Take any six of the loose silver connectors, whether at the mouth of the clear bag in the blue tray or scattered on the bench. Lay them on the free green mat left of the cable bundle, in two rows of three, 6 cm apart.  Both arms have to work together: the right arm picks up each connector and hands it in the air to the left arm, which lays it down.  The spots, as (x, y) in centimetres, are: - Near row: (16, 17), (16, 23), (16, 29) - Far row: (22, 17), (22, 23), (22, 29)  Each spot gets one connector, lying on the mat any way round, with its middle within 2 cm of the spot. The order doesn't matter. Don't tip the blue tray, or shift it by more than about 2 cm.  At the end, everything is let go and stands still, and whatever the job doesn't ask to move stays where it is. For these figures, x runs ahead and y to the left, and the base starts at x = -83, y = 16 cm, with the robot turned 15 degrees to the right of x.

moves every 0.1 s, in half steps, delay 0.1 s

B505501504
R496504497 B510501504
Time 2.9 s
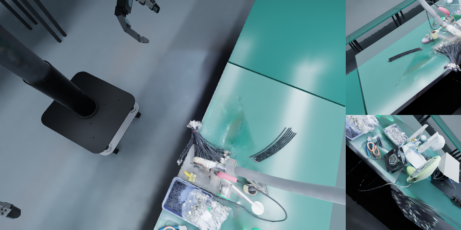C571 R386627211564576491526489596114e291587264 L480635407594532486484504401114e405586464 E500550

R496504497 B515501505
B518502505
B519502505
B519503506
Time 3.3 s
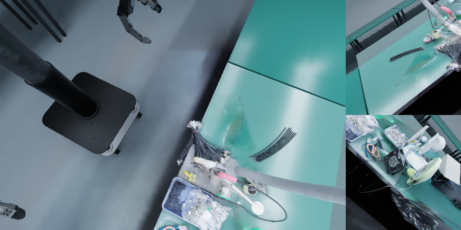C571 R391627210565576492525489596114e295587262 L483635407594532487485504401114e408586463 E500550

B519503506
B519503506
B519503506
B519503506
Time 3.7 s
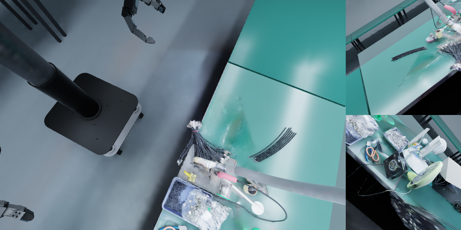C571 R397627209565576492524489596114e300587260 L486635407594532488486504401114e411586462 E500550

B519503506
B519503506
B519502506
B519502506
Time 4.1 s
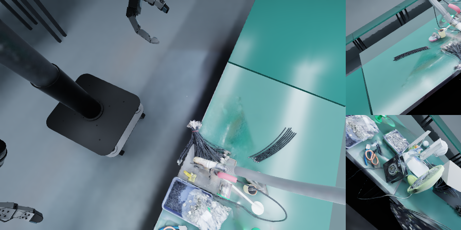C571 R403627208565576493523489597114e306587258 L491635407594532489487504401114e414586461 E500550

B518502506
B518503505
B519503505
B519503506
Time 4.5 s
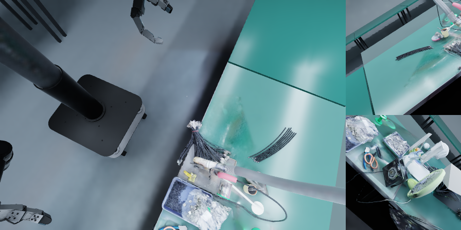C571 R409627207565576494522489597114e312587256 L495635406594532490488504401114e418586460 E500550

B519503506
B519503506
B519503506
B519503506
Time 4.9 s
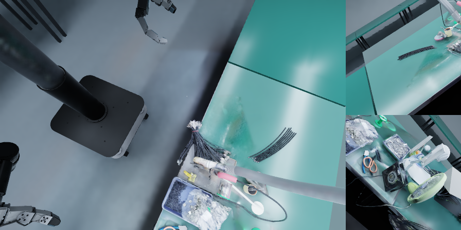C571 R416627206565576494521489597114e317587254 L499635406594532491489504401114e422586459 E500550

B519502506
B519502506
B519502505
B519503505
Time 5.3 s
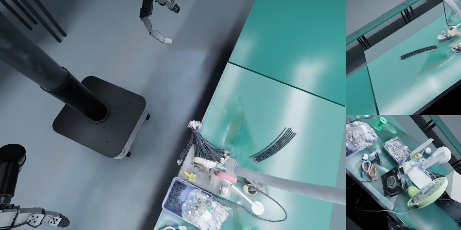C571 R422627205565576495520489597114e323587252 L503635406594532492490504401114e425586458 E500550

B519503506
B519503506
B519503506
B519503506
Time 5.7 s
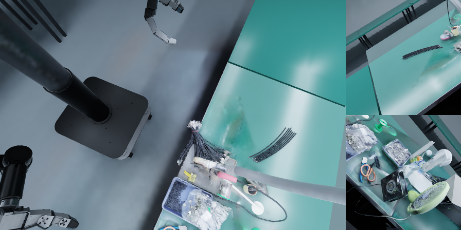C571 R428627204565576496519489598114e329587250 L507635406594532493491504400114e429586457 E500550

B519503506
B519503505
B519502506
B519502506
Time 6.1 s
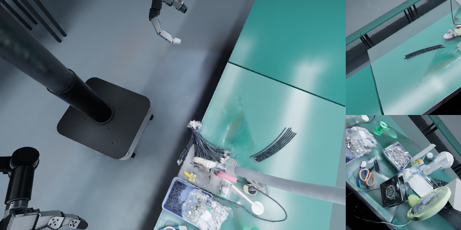C571 R434627204565576496518489598114e335587248 L512635406595532494492504400114e433586457 E500550

B519502506
B519503506
B519503506
B519503506
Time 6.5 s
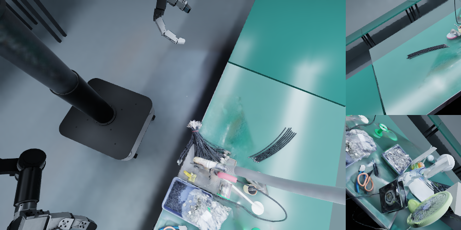C571 R441627203565576497517489598114e341587246 L516635406595532495493504400114e436586456 E500550

B519503506
B519503505
B519503505
B519503506
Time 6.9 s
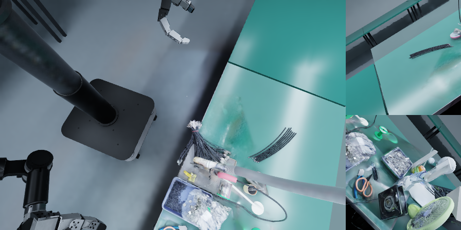C571 R447627202565576498516489598114e347587245 L520635406595532496494504400114e440586455 E500550

B519502506
B519502506
B519502506
B519503506
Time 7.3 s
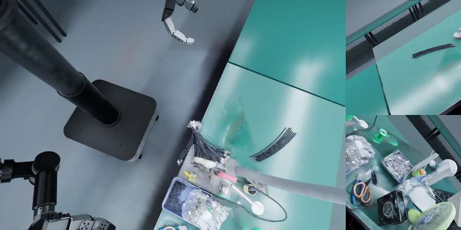C571 R453627202565576498515489598114e352587243 L524635407595532497495504400114e444586454 E500550

B519503506
B519503505
B519503505
B519503506
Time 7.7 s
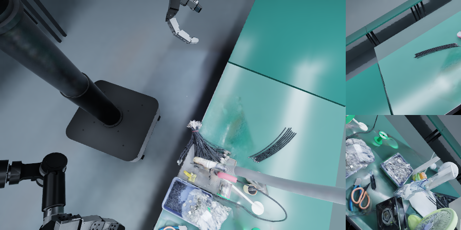C571 R460627201565576499514489598114e358587241 L528635407595532498496504400114e447586454 E500550

B519503506
B519502506
B519502506
B519502506
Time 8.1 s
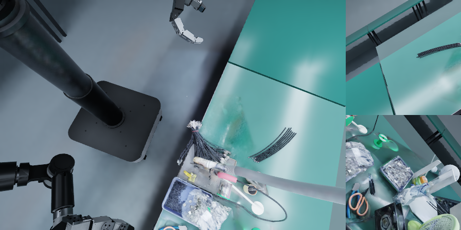C571 R466627201565576500513489599114e364587240 L533635407595532499497504400114e451586453 E500550

B519503506
B519503506
B519503505
B519503505
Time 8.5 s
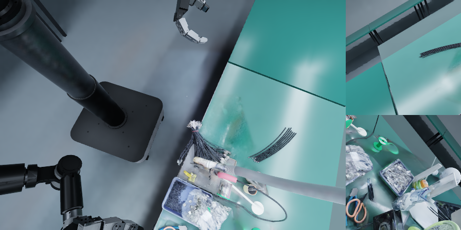C571 R472627200565576500512489599114e370587238 L537635407595532500498504400114e455586453 E500550

B519503506
B519502506
B519502506
B519502506
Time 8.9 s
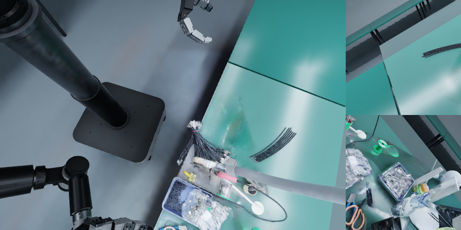C571 R479627200565576501511489599114e376587237 L541635408595532501499504400114e458586452 E500550

B519503506
B519503506
B519503506
B519503505
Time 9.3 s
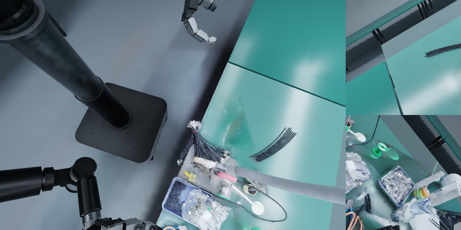C571 R486627200565576502510489599114e383587236 L546635408595532502501504400114e463586451 E500550

B519503505
B519502506
B519502506
B519502506
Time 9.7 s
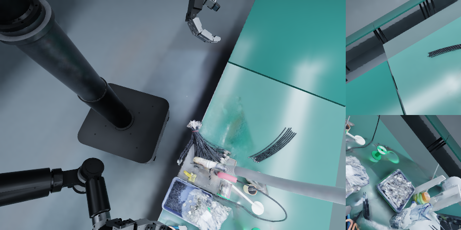C571 R491627199565576502509489599114e388587235 L549635408595532503502504400114e466586451 E500550

B519503506
B519503506
B519503506
B519503505
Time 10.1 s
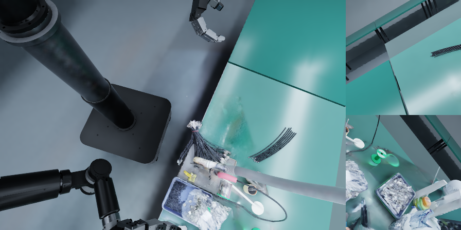C571 R498627199565576503508489599114e394587233 L553635409595532504503504400114e470586451 E500550

B519502505
B519502506
B519502506
B519503506
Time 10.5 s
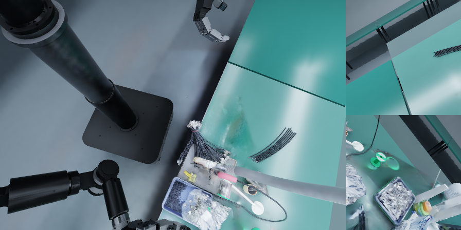C571 R505627199565576504507489599114e401587232 L558635409595532505504504400114e474586450 E500550

B519503506
B519503506
B519503506
B519503506
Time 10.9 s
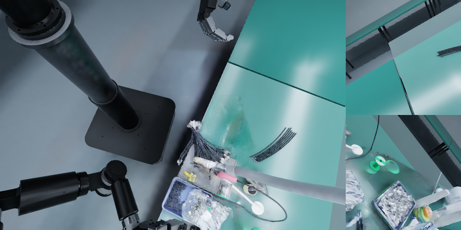C571 R511627199565576505506489599114e406587231 L562635410595532506505504400114e477586450 E500550

B519502505
B519502505
B519502506
B519503506
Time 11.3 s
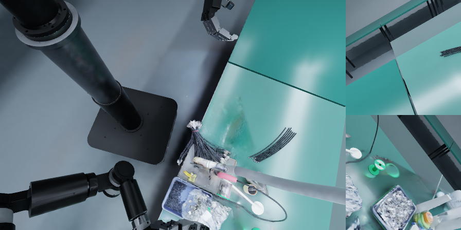C571 R517627199565576505505489599114e412587230 L566635410595532507506504400114e481586450 E500550

B519503506
B519503506
B519503506
B519502506
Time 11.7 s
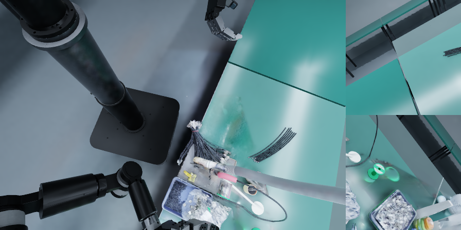C571 R524627200565576506504489599114e419587229 L570635411594532508507504400114e485586449 E500550

B519502506
B519502505
B519503505
B519503506
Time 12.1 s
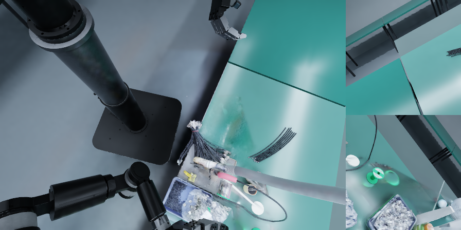C571 R529627200565576507503489599114e424587228 L574635412594532509508504400114e488586449 E500550

B519503506
B519503506
B519502506
B519502506
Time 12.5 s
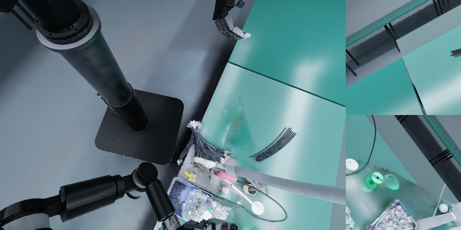C571 R536627200565576507502489599114e430587227 L578635413594532510509504400114e492586449 E500550

B519502506
B519503506
B519503505
B519503506
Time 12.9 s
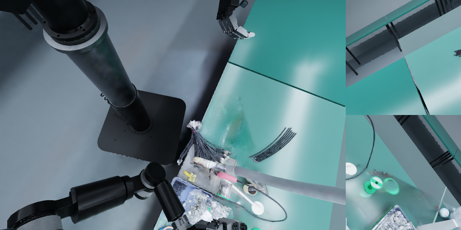C571 R542627200565576508501489599114e436587226 L582635413594532511510504401114e496586449 E500550

B519503506
B519502506
B519502505
B519502506
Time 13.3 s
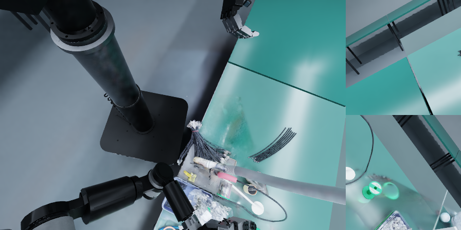C571 R549627201564576509499489599114e443587226 L587635414594532512511504401114e500586449 E500550

B519503506
B519503506
B520503506
B515502504
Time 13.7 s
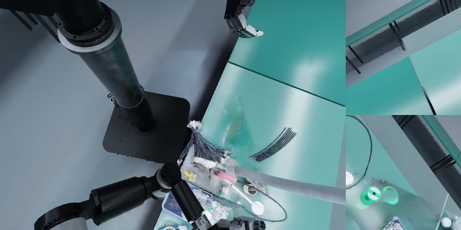C571 R555627201564576509499489599114e448587225 L591635415594532512512504401114e503586449 E500550

B510501503
hold
hold
hold
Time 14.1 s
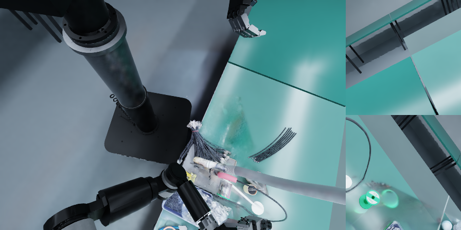C571 R558627201564576510498489599114e451587225 L593635415594532513513504401114e505586448 E500550

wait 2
R491498504501504506495 L491496477496494509493
R481496508502508512495 L485490456490486519493
R460490515505516522487 L476482423481476528487
R443486522507524531485 L464478397476468540485
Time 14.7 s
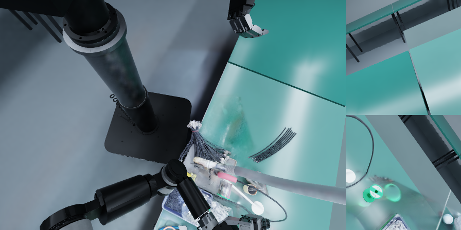C571 R554626203556583506506489599093e449587226 L589634408586547522525499403092e505586440 E500550

R439484529509526533488 L462474387474468542487
R438484527509526533485 L464474387474468540485
R438486527509526535487 L465476389474466540488
R438484527509528535485 L465476389474466542485
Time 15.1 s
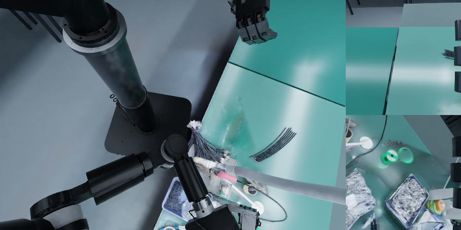C571 R542623208535594502526488596071e445587233 L581629386563573527547492412071e502584421 E500550

R439484529509528533488 L465474389474468542487
R441484531509528533486 L463476389474468542485
R443484530509526533488 L463476391474466542487
R443484528507526533485 L463476389474466542485e451466439
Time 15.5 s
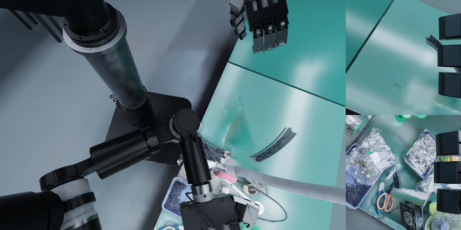C571 R528620213508600503548494587041e447586245 L573624362528593522569496428041e497578402 E500550

R457488519505520525496 L470482412480474533495e455480469
R474492514505514515494 L479486439486480523492
R487496507501506506500 L490494469492490512500
L496498491e493502504
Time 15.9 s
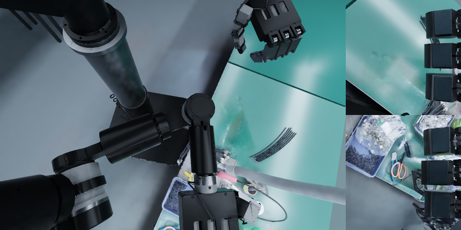C571 R520618217492599507560499580027e452584252 L567620345502599512581505442027e489573392 E500550

Le496506509
hold
hold
hold
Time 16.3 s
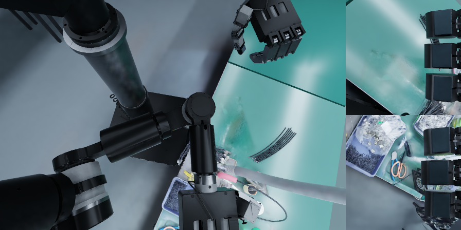C571 R520618217492599507560499580027e452585252 L567620345503599512581505442027e489573393 E500550

R502514500e502514500 L500514500e498514500
R500528500e502528500 L500528502e498528500
R500536500e500534500 L500536500e498534500
R500536500e500534502 L500536500e498534500
R500534500e500536502 L500534500e500534500
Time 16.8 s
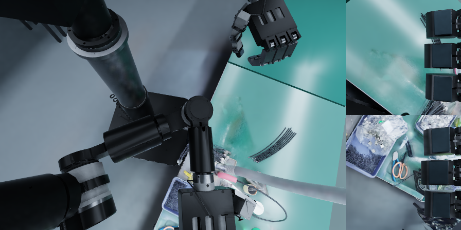C571 R520624217492599506560500580027e452590252 L567626345503599512581505442027e489579393 E500550

R500534500e502536500 L500534500e498536500
R500534500e502536500 L500534500e498536500
R500534500e502534500 L500534500e500534498
R500536500e502534502 L500536500e500534500
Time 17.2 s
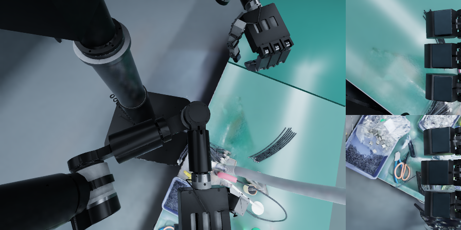C571 R520631217492599506560500580027e452597252 L567633345503599512581505442027e489586393 E500550

R500536500e500534502 L500534500e498534500
R500534500e502534502 L500534500e498536500
R500534500e502536500 L500536500e498536500
R500536500e502536500 L500536500e498534498
